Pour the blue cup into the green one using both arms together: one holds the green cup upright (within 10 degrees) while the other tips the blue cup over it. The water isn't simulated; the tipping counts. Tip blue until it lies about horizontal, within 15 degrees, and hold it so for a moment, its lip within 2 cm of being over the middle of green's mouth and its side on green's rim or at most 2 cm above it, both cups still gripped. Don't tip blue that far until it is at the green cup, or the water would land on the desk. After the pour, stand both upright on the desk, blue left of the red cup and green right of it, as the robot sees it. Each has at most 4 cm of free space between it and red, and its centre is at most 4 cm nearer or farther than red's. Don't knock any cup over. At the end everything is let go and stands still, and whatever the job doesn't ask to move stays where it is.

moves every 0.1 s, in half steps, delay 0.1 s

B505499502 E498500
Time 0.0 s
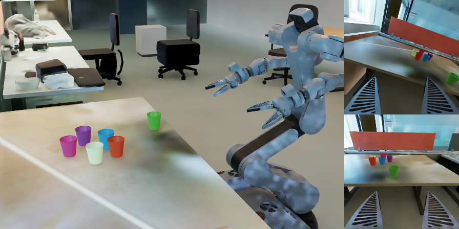C520 R554663797412538472469498595119e714619825 L594658671411535471460470586119e746618737 E500533

B510497501
B514496500
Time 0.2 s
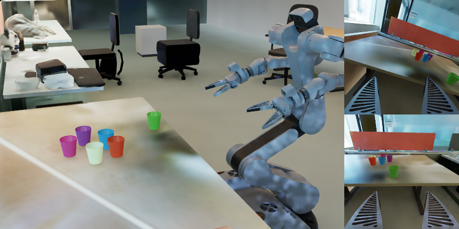C520 R554663797412538472469498595119e714619825 L594658671411535471460470586119e745618737 E500533

B518494500
B520493500
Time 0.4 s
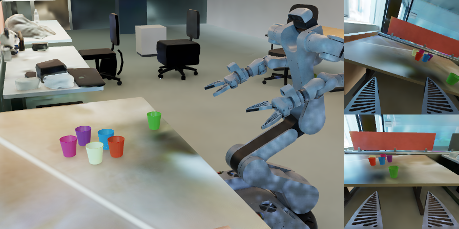C520 R552663796412538472469498595119e712619825 L593658671411535471460470586119e744618737 E500533

B521493500
B521492500
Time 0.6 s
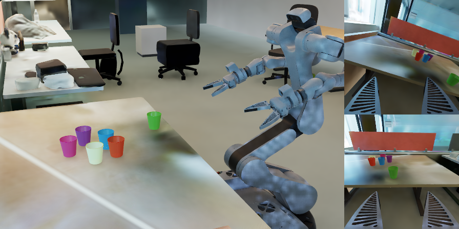C520 R550663796412538472469498595119e710619825 L591658671411535471460470586119e742618736 E500533

B521492500
B521492500
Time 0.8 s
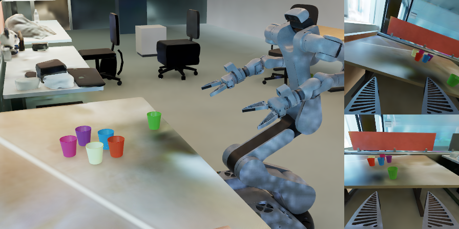C520 R548663796412538472469498595119e708619825 L588658671411535471460470586119e739618736 E500533

B521492500
B521492500
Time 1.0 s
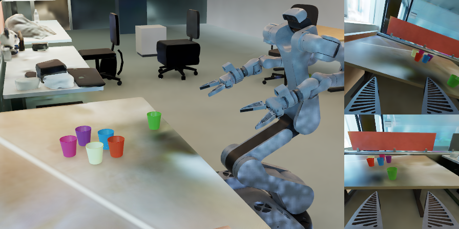C520 R545663796412538472469498595119e705619825 L585658671411535471460470586119e736618736 E500533

B521492500
B521492500
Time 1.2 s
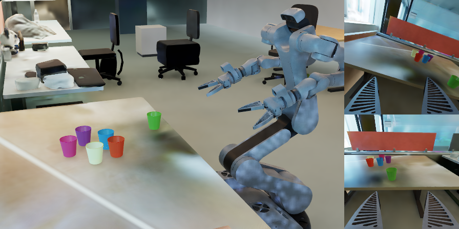C520 R542663796412538472469498595119e702619825 L583658671411535471460470586119e734618736 E500533

B521492500
B521492500
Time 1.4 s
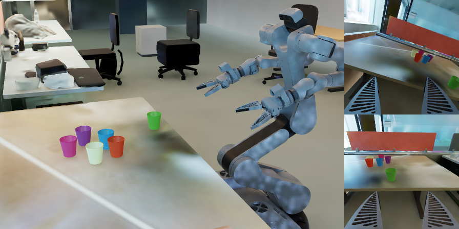C520 R540663796412538472469498595119e701619824 L581658671411535471460470586119e732618736 E500533

B521492500
B521492500
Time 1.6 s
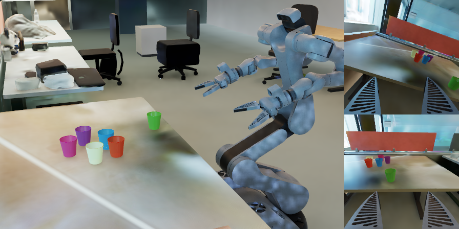C520 R538663796412538472469498595119e698619824 L579658671411535471460470586119e730618736 E500533

B521492500
B521492500
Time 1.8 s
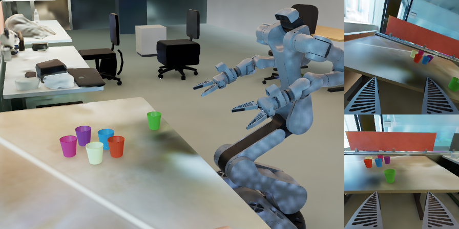C520 R535663796412538472469498595119e696619824 L576658671411535471460470586119e727618736 E500533

B521492500
B521492500
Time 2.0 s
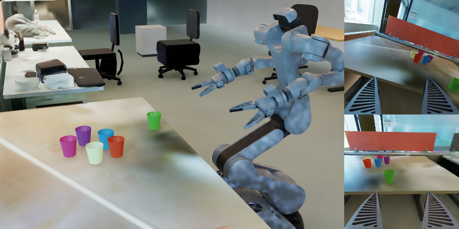C520 R533663796412538472469498595119e693619824 L574658671411535471460470586119e725618736 E500533

B521492500
B521492500
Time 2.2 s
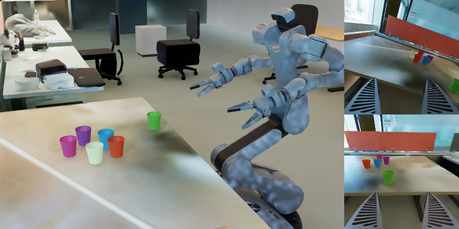C520 R530663796412538472469498595119e691619824 L571658671411535471460470586119e722618736 E500533

B521492500
B521492500
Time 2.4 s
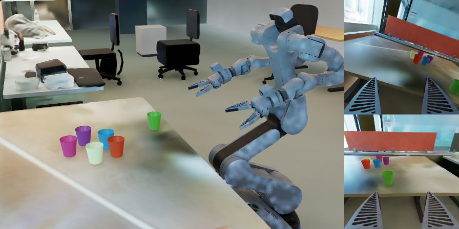C520 R528663796412538472469498595119e688619824 L569658671411535471460470586119e720618736 E500533

B521492500
B521492500
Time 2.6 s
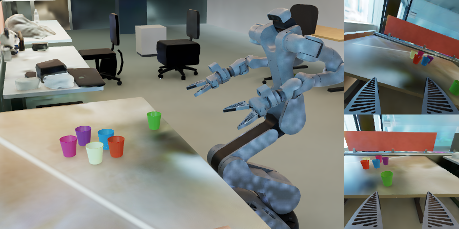C520 R526663796412538472469498595119e686619824 L566658670411535471460470586119e717618736 E500533

B521492500
B521492500
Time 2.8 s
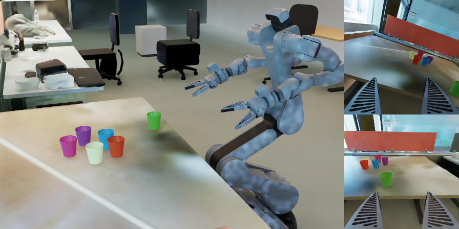C520 R523663796412538472469498595119e683619824 L564658670411535471460470586119e715618736 E500533

B521492500
B521492500
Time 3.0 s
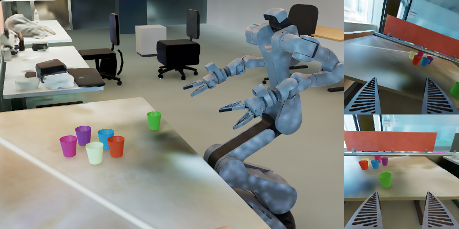C520 R521663796412538472469498595119e681619824 L561658670411535471460470586119e712618736 E500533

B521492500
B521492500
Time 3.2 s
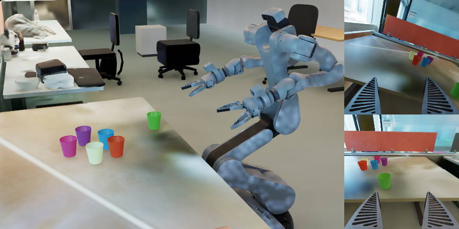C520 R517663796412538472469498595119e678619824 L558658670411535471460470586119e709618736 E500533

B521492500
B521492500
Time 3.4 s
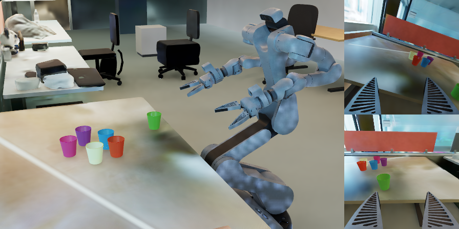C520 R516663796412538472469498595119e676619824 L556658670411535471460470586119e707618736 E500533

B521492500
B521492500
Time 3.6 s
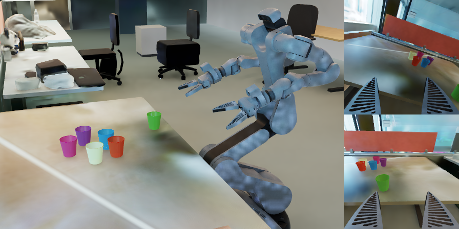C520 R513663796412538472469498595119e673619824 L554658670411535471460470586119e705618736 E500533

B521492500
B521492500
